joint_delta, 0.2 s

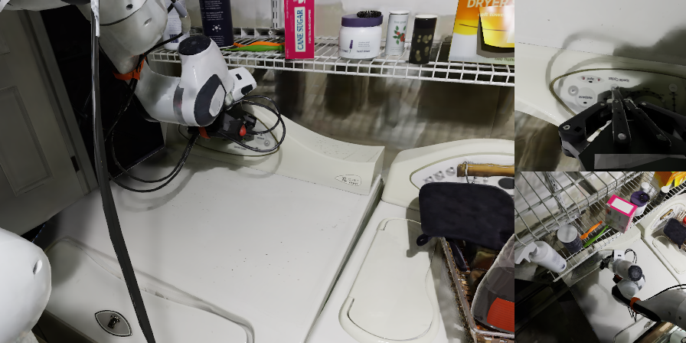R joints 14 28 -4 -116 3 179 -1, 722 126 96, 54 8 -84, -16 99 0, 0. Camera -28 -378 520, 73 45 -52, 49 -87 -6

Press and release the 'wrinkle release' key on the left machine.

R483516517520505497493500
